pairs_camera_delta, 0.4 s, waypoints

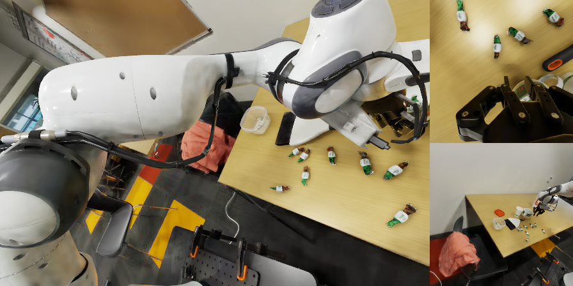R 395 -36 464, 69 44 58, -28 -58 77, 34. Camera 636, -67 -45 -59

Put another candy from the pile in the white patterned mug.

position x=+10 y=+77 z=+14 rotation rx=+3.3 ry=+2.1 rz=+3.9 grip=+5
